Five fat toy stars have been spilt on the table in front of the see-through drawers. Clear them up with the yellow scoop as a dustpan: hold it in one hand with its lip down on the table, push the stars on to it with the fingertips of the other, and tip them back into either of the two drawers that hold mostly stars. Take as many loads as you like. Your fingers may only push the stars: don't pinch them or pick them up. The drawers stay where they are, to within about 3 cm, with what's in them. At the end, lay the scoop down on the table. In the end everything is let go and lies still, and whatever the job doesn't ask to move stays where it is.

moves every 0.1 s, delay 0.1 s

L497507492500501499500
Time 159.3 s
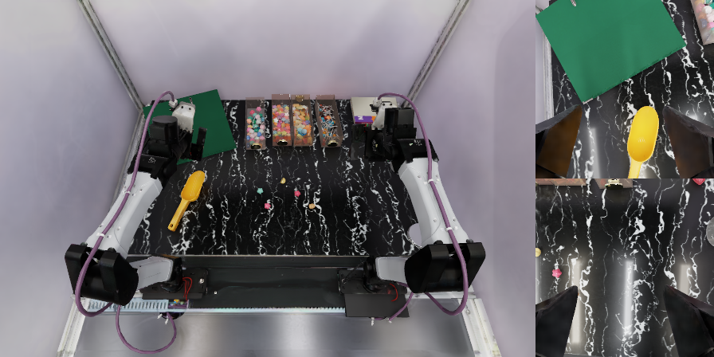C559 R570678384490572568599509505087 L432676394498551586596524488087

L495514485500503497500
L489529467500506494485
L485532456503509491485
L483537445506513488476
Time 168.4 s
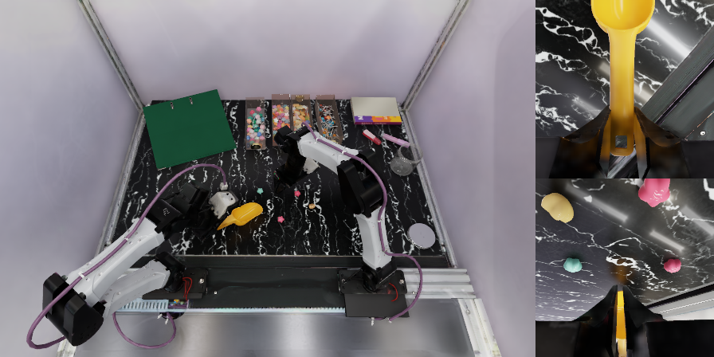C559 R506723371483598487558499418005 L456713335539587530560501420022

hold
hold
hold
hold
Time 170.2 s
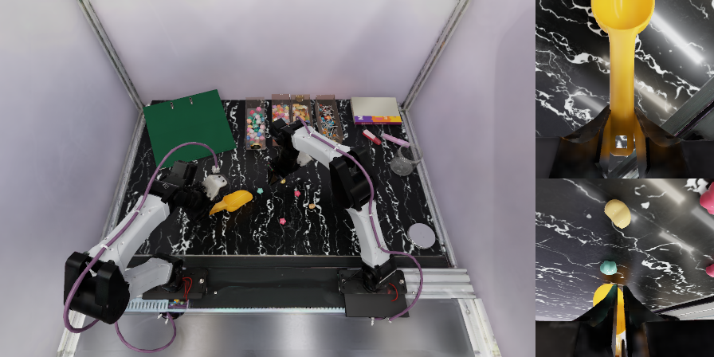C559 R500725382480598492555504417005 L447715350535589528562500422022

R499506509501503501500 L504497508501509499490
R501511504 L505498502498506502490
R501516503 L505500500496504503490
R501521502 L505501499495503505490
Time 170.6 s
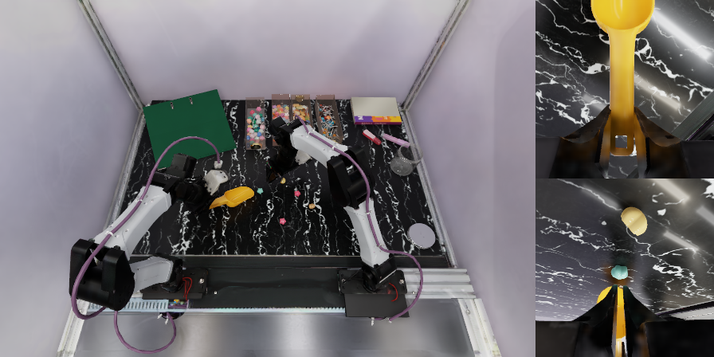C559 R499726384479598493554505416005 L448714355537589527556502417022

R502526500 L502503496494501507490
R500525499 L499504494494500507490
R499523499 L497505493493499507490
R498520499 L495507491493498505490
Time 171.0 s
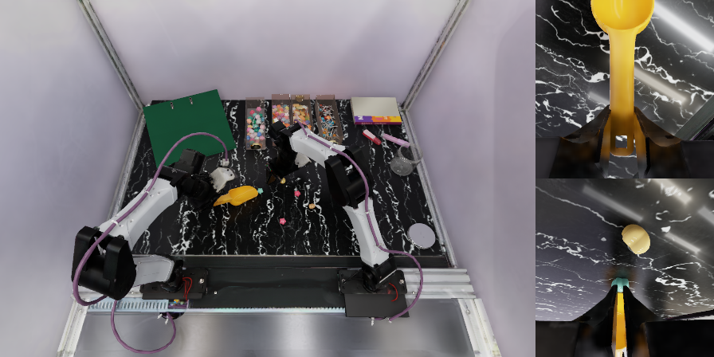C559 R499731384479598493553505415005 L451714357534591525553503415022

R497518498 L495509490494498504490
R498516498 L494508489495498503490
R500514497 L495508489495498502490
R501512497 L495508489495498502490
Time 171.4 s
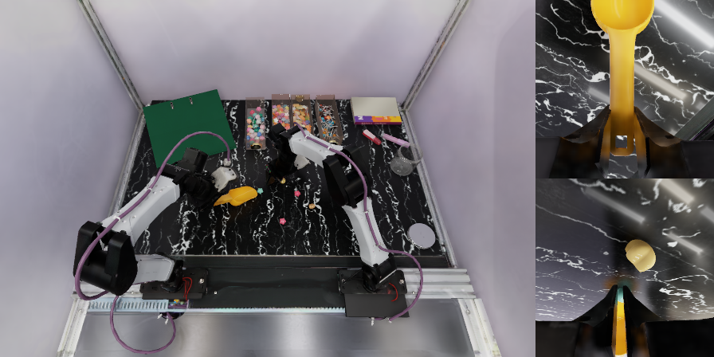C559 R498734385478597494552506415005 L451715357532592524553503415022

R501510496 L495508489495498502490
R501509497 L495508489495498502490
R501509496 L495508489495498502490
R502509496 L495508489495499502490
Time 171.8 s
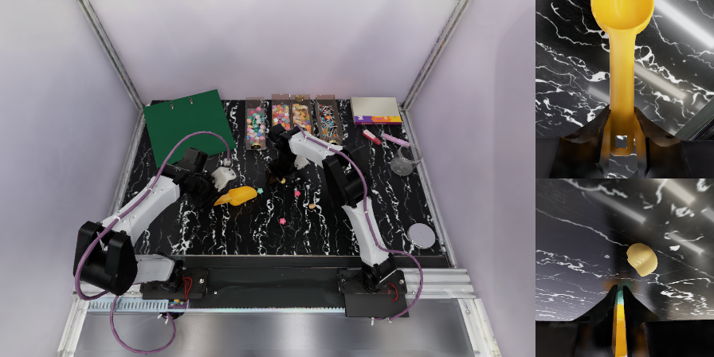C559 R498734385478597494552507415005 L450715357532592524554503416022

R501508496 L496507489495499502490
R500505498 L496506491496500501490
R501504498 L497505492496500501490
R501504498 L497504492497500501490
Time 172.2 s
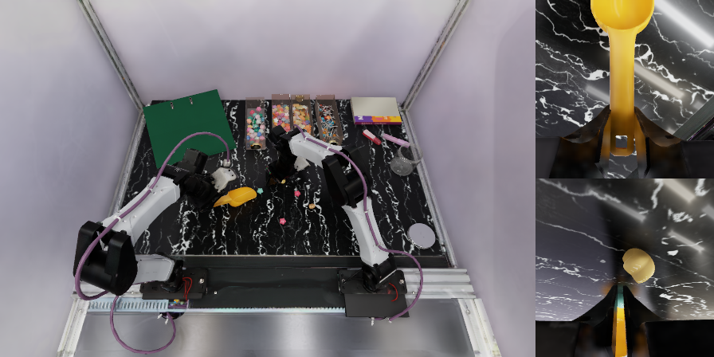C559 R498735384477597493552506415005 L450716356531592523555502416022

R502504498 L497503494
R502504498 L498502495
R502504498 L499501496
R503504498 L499500497
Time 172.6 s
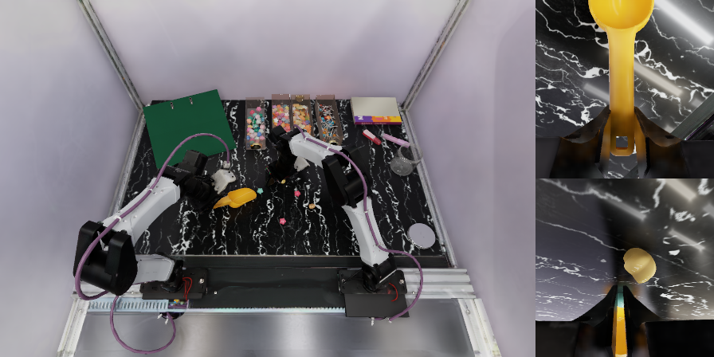C559 R498735384477597493551507415005 L450716355530593521555501416022

R503503498
R502503498
R503503498
R503504498
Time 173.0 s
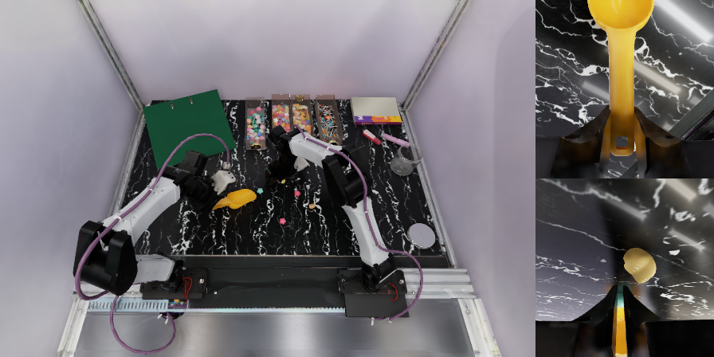C559 R498735384476597493551507415005 L449717354530593520555500416022

R503504498
R503504498 L500499502
R502498498 L500498502500500501490
R502493498501500499500 L501496502499500502490
R499494496501499499500 L501495501498501503490
R495495494501498499500 L501493502498501505490
R491496491501496499500 L501493503499501504490
R487496489501495499500 L501495504
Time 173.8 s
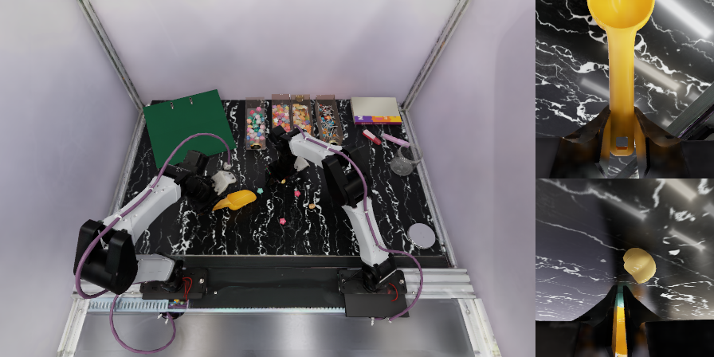C559 R497735384476597493551507414005 L449716353528595517554500416022

R484496487502494499500 L501496504
R484496489502495499500 L501496505
R488496493502496500500 L501496506
R491496496502497500500 L501497506
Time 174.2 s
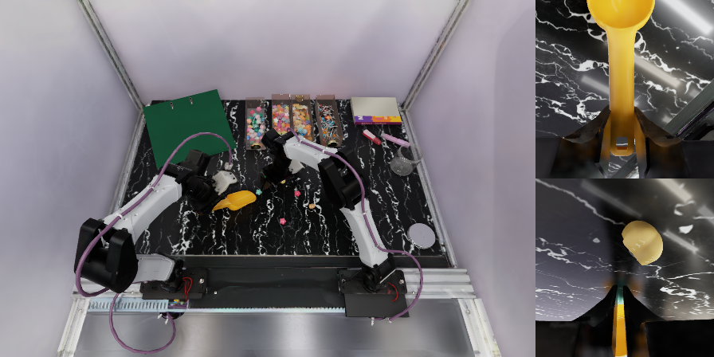C559 R493735380477597492556507417005 L449716353527595516554500416022

R492496498502497500500 L501498505
R492495498502497500500 L501499505
R491493498502497500500 L501499504
R490492497503497501500 L501500504
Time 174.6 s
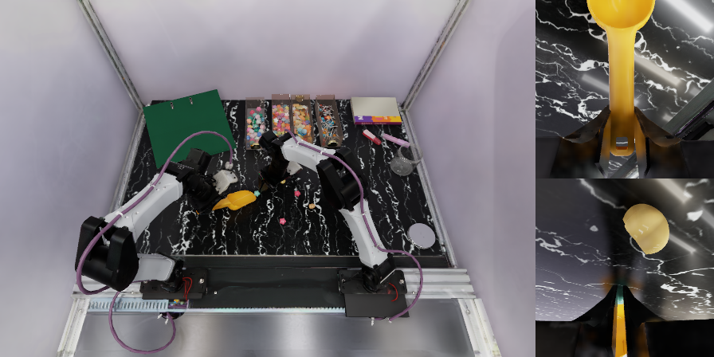C559 R492735379477597492557507418005 L449716353526595516553500416022

R488490496503497501500 L501500504
R486489495503496501500 L501500504
R484488494503496501500 L501500504
R482487493503495502500 L501500503
R481487492503495502500 L502499503
R480487491503495503500 L502499503
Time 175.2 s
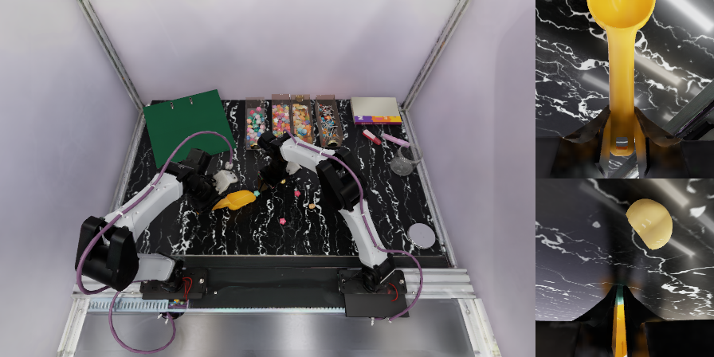C559 R491735379479598494558508419005 L449716353525595516554500416022

R478486489502494504500 L502499503
R476486488502494504500 L502499503
R474484487502493505500 L502499503
R472482486502493506500 L502499503
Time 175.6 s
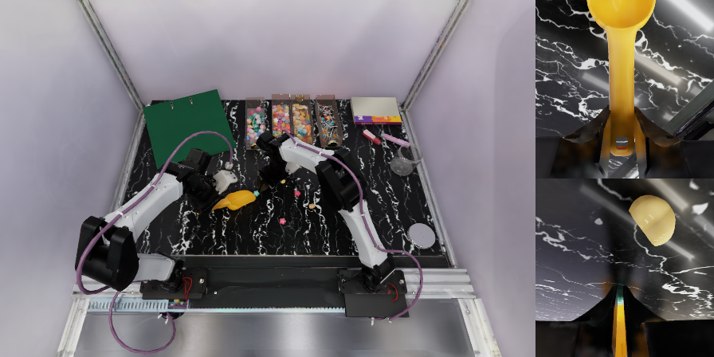C559 R491735379480598496559508419005 L449716353525595516554500416022

R474477487502493506500 L503496503
R476472488501493507500 L503492503
R485464493501493507500 L502486503
R495457499500494507500 L501480503502500497490
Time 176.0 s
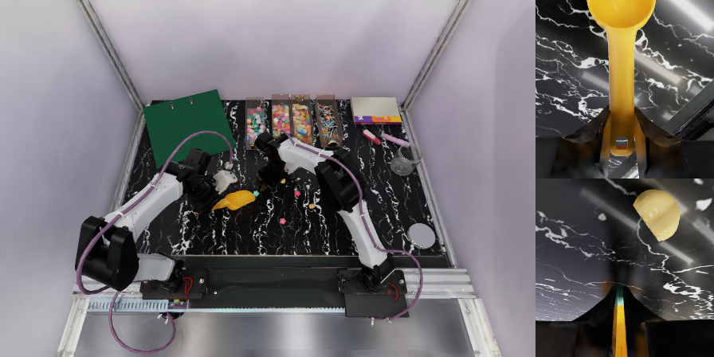C559 R491735379481598497559509420005 L448715353524596516554500416022

R505457505500494507500 L498483500504500494490
R515459512501495506500 L493488495505501491490
R515463514503496505500 L490498487503501491490
R513465516504498505500 L490506483502503491490
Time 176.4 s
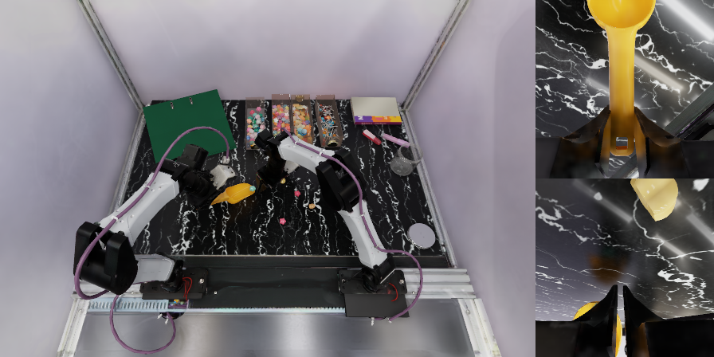C559 R492732378480598492562506422005 L448711356528593523557503418022

R505465513505498505500 L496509484500505494490
R498465509506497506500 L500508487499506496490
R495465508506497506500 L502505490499506497490
R495465508506497506500 L502504491499505497490
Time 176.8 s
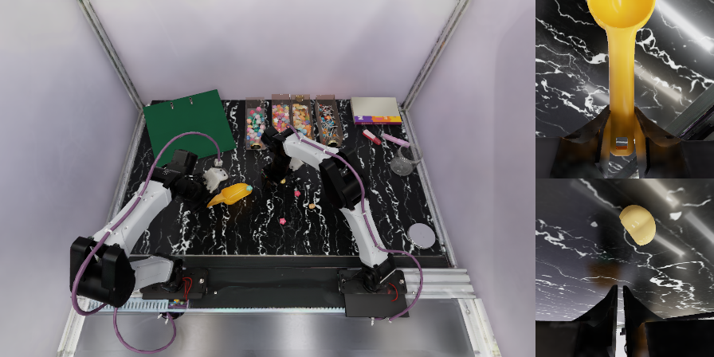C559 R495732379480598490562505422005 L446712354531592525558503418022

R495465509506498506500 L501504489498505498490
R495465509506498506500 L501504489498505498490
R496468508506498505500 L500503490498504498490
R498477506504499504500 L500502492498502499490
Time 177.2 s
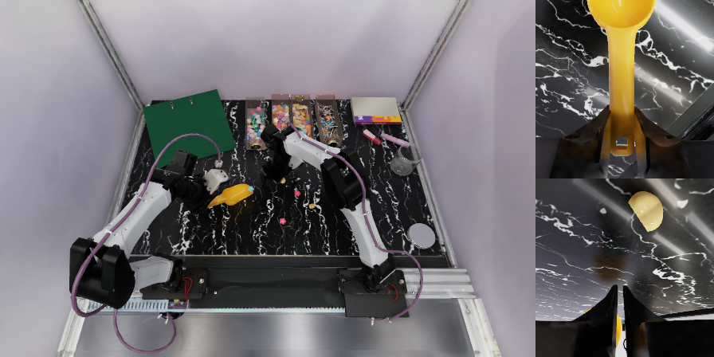C559 R493726381476597494563510423005 L446712353534591525555502416022

R501490503 L499501494
R503503500 L499501495
R503509499 L499501495
R501509499 L499501497
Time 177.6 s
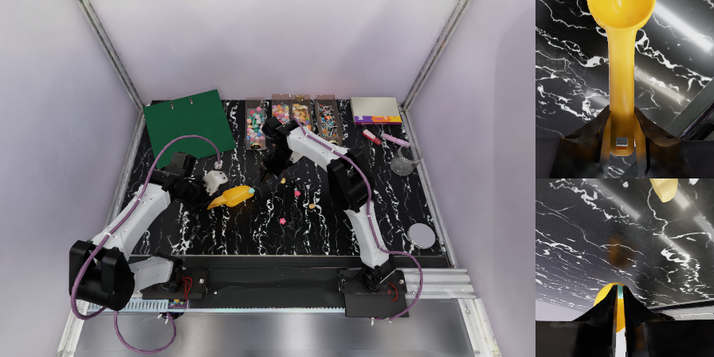C559 R493721382474596496563514424005 L446712352535591524554502416022

R500508499 L499501498
R500508499
R500508499
R500508499
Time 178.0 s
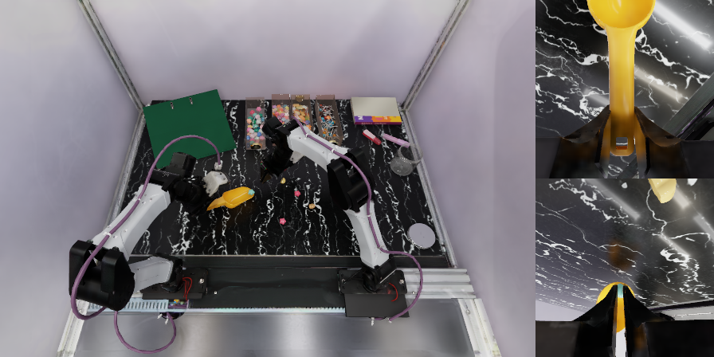C559 R494722382474596496563514424005 L446713352534591523554501416022

R500508499
R500507499
R500505499
hold
hold
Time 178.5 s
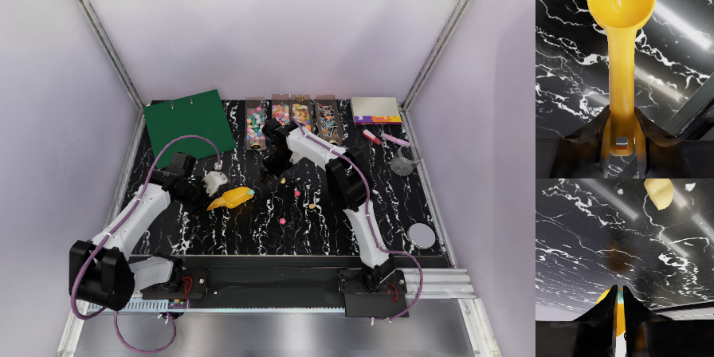C559 R494723381475597495563512424005 L446713352534591523554501416022

hold
R505501494500501499500 L504501494
R511501488499502498500 L509502488
R524502475498504497500 L519504474
R534495466498506497500 L527504465
R541484462500508498500 L534503457501497500490
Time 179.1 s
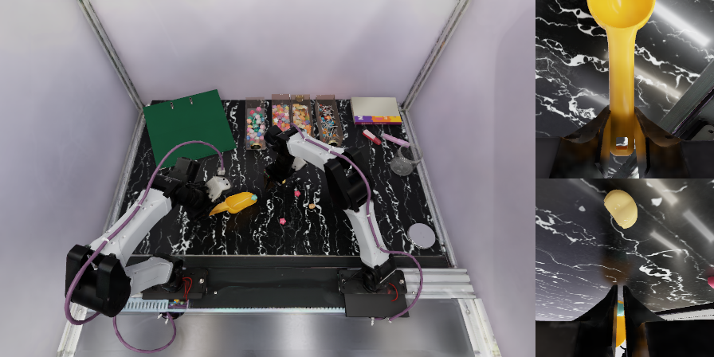C559 R499729375480597488563504423005 L450714346535591521551500414022

R543478464502510499500 L536502455501494500490
R542482467502510499500 L535500459501491501490
R541489466500510498500 L533500463501488501490
R531499475500508498500 L526499477500486504490
